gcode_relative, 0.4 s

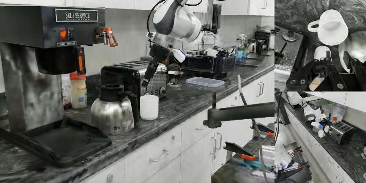R 562 164 152, 33 21 -92, -51 86 2, 34. Camera -142 989 405, 65 -71 -26, -74 -67 0

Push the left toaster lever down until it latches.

G91 G1 X10.1 Y-25.3 Z10.9 A6.1 B-6.5 C0.5 S23.5
